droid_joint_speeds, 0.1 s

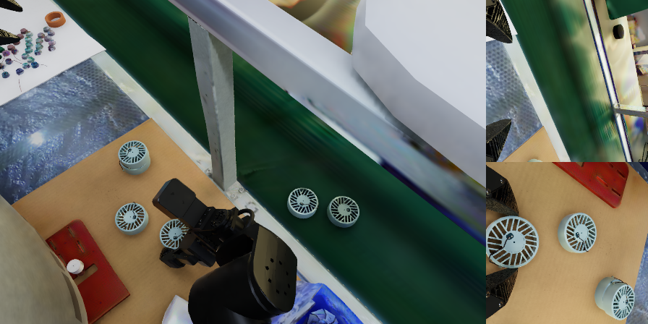R joints -19 -34 59 -116 13 34 62, 236 47 13, -20 59 -78, 95 32 0, 65. L joints 22 23 67 -110 -4 29 -93, 260 566 205, 71 -37 -61, -47 -88 -1, 92. Camera 175 -224 708, 35 38 -86, 74 -67 0

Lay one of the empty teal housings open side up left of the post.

[-0.03, -0.03, -0.03, -0.22, 0.00, 0.19, 0.10, 0.73, 0.00, 0.00, 0.00, 0.00, 0.00, 0.00, 0.00, 0.00]
